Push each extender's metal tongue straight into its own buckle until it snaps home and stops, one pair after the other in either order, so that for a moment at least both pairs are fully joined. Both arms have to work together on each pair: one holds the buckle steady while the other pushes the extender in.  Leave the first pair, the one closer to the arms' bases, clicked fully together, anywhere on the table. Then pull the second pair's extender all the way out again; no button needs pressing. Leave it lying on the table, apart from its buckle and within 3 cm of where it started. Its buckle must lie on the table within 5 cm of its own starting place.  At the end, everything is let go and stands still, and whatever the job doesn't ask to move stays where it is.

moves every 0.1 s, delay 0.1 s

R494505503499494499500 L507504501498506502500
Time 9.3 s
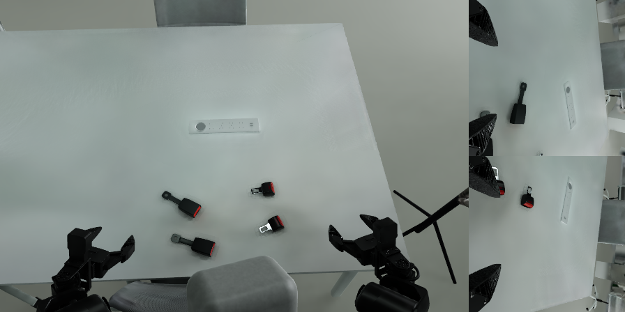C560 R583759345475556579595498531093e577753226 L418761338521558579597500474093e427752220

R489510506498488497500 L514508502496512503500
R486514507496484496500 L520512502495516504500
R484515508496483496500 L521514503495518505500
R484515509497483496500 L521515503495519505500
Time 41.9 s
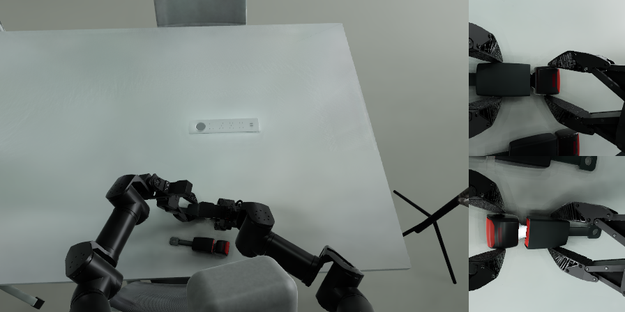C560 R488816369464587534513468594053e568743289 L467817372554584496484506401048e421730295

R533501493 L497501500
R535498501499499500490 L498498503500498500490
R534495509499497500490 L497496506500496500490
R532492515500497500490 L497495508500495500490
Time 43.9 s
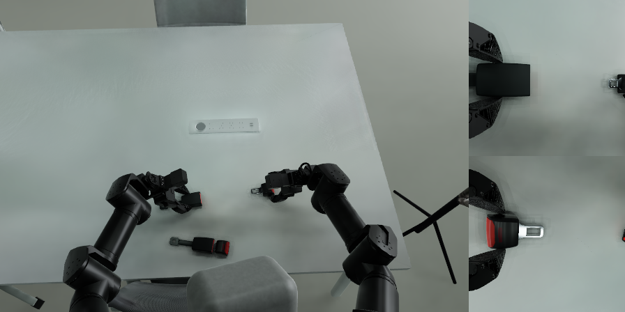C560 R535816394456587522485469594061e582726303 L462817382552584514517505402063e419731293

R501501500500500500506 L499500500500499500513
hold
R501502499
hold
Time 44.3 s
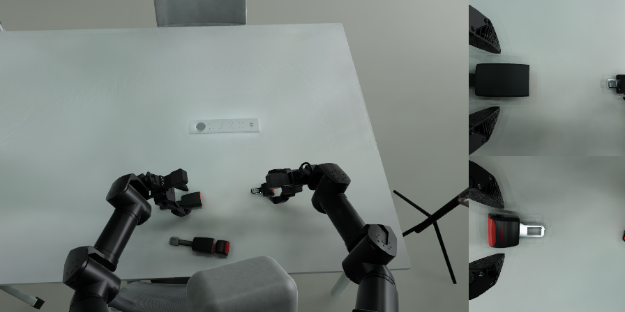C560 R535816394456587522485469594066e582726303 L462817382552584514517505402076e419731293

hold
R505491497 L494491498
R510481494 L489482497
R516466492500500500505 L482467496500501500506
R518458491500500500505 L479458495500501500506
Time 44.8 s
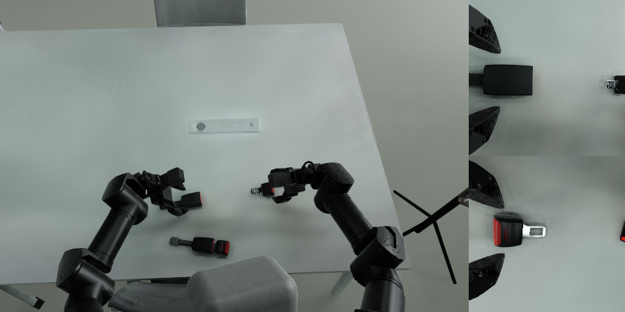C560 R539810392456587521485470594067e590725300 L458811381552585513518505402076e413730290

R515456493501500501510 L480457497501500500510
R513461493501500501507 L484461497501500500507
R507478495500500500505 L492478497500501500505
R503492499 L498492499e499502498
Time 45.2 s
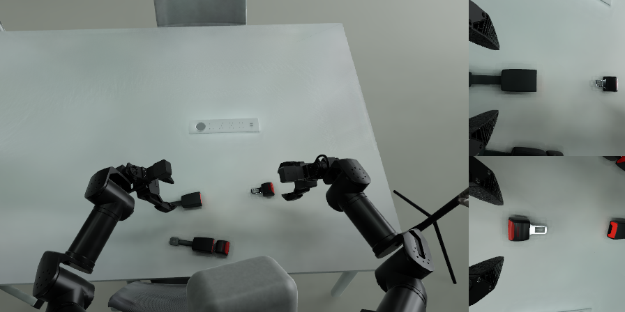C560 R544795390456587522486469594076e600722296 L451796380552585514518506402085e405727287

Le503504498
Re498504499 L503500499
Re498504499
hold
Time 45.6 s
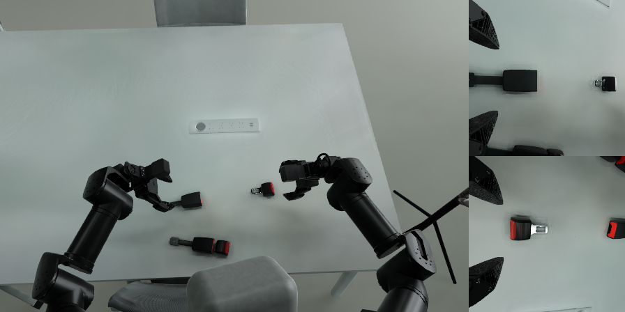C560 R544795390456587522486469594076e600722295 L451796380552585514518505402086e405728287

hold
hold
hold
hold
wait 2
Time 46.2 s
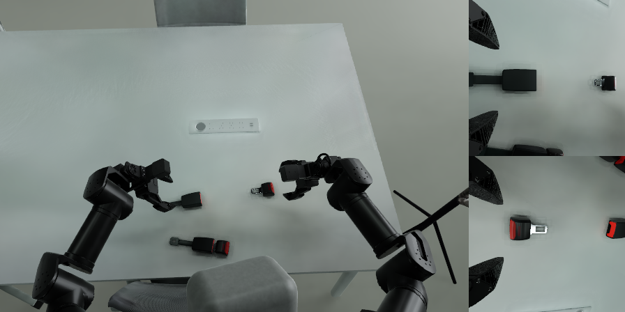C560 R544795390456587522486469594076e600723295 L452796380552585513517505402086e405728287

hold
hold
hold
hold
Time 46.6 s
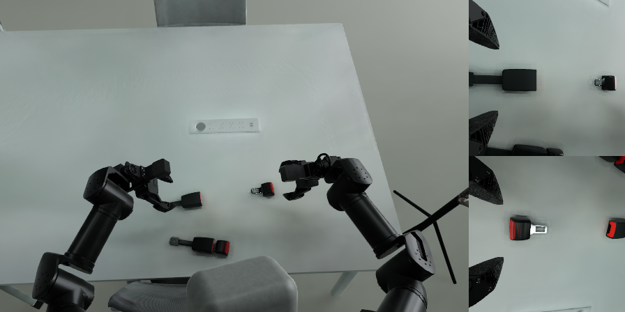C560 R544795390456587522486469594076e600723295 L452796380552585513517505402086e405728287

hold
hold
hold
hold
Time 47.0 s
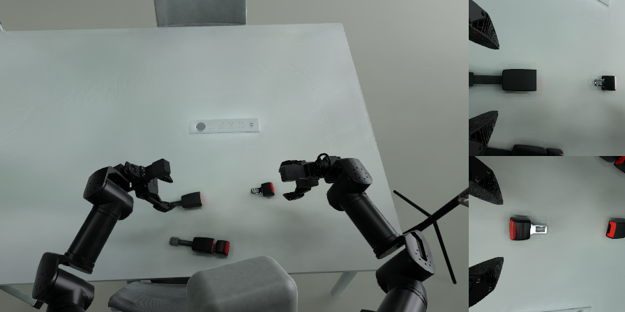C560 R544795390456587522486469594076e600723295 L452796380552585513517505402086e405728287

hold
hold
hold
hold
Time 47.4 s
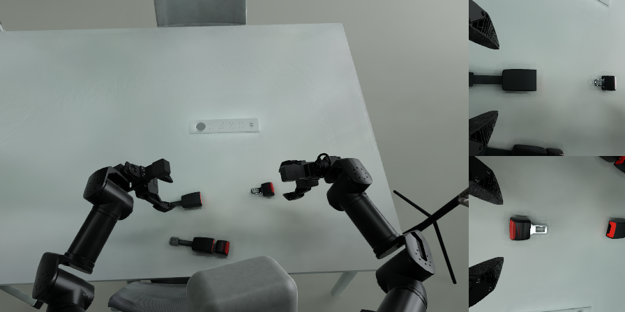C560 R544795390456587522486469594076e600723295 L452796380552585513517505402086e405728287

done
